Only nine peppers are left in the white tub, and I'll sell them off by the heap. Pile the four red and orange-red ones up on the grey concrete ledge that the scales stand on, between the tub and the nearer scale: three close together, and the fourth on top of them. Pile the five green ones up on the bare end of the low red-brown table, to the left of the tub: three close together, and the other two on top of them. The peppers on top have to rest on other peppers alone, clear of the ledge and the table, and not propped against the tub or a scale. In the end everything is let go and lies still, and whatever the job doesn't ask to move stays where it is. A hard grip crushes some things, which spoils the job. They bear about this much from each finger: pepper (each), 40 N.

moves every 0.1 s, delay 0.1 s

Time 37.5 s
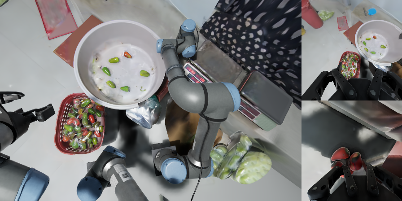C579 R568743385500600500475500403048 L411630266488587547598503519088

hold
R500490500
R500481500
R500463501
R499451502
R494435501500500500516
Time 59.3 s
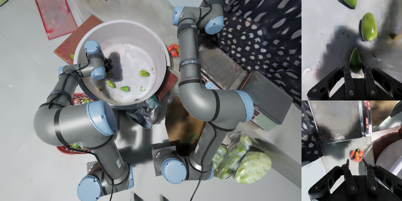C579 R581696389500600500424500434046 L439748350500600500422500437040

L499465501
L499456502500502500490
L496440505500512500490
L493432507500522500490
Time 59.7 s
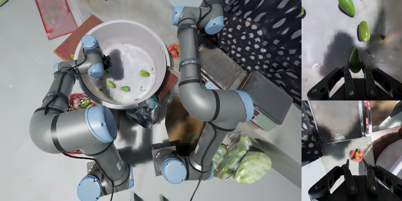C579 R581696389500600500424500434046 L438735350500600499421500439040

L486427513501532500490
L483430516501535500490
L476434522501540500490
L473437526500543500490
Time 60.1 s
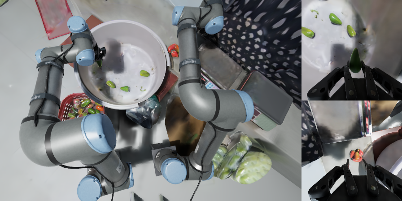C579 R581696389500600500424500434046 L434710354500600500403500474040

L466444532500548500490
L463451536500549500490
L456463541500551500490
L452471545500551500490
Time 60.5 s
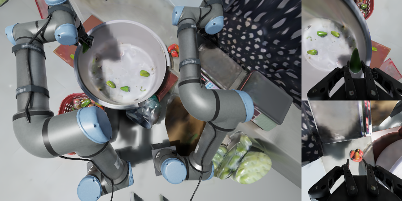C579 R581696389500600500424500434046 L421689366500600500406500535040

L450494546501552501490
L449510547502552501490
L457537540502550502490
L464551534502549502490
